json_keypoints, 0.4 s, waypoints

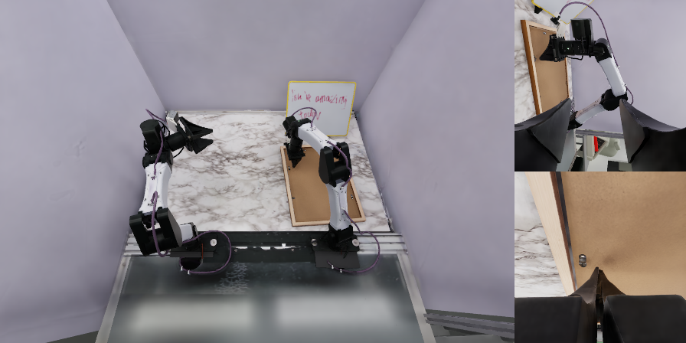R 379 -153 38, 1 0 -100, 14 -99 0, 0. L 328 214 326, 61 -78 -12, 2 -13 99, 59. Camera -187 38 959, 49 -1 -87, 0 -100 1
{"right": {"points": [377.8, -153.3, 158.5, 377.5, -143.3, 38.5, 380.2, -163.1, 38.5]}, "left": {"points": [254.6, 308.0, 340.1, 328.6, 208.7, 365.3, 327.1, 219.2, 286.9]}}

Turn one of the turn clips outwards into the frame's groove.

{"right": {"points": [379.0, -150.6, 143.5, 381.6, -139.2, 23.7, 383.6, -159.1, 23.5]}, "left": {"points": [254.5, 308.0, 339.9, 328.5, 208.6, 365.6, 326.9, 219.2, 286.2]}}
